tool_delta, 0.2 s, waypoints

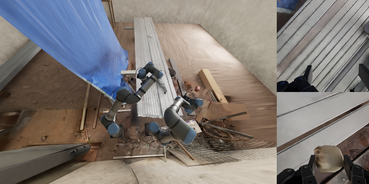R 648 1009 484, -5 87 49, 40 -43 81, 49. L 130 897 688, 22 94 25, 62 -34 70, 77. Camera 1564, 3 86 52, 100 -4 0

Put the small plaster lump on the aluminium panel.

R423482505515496495460 L500500500500500500501
